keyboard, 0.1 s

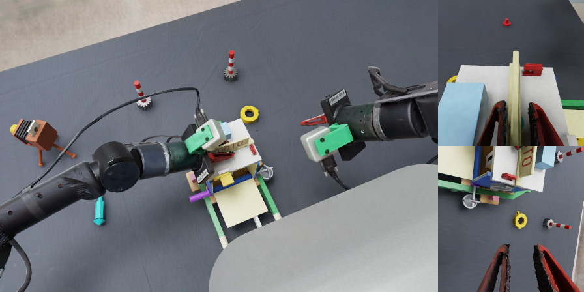R 171 505 259, -50 81 32, -41 -54 73, 17. L 15 594 255, 81 49 33, 38 1 -93, 18. Camera 783, 0 91 41, 100 0 0

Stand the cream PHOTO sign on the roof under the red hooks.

L> d1 s2
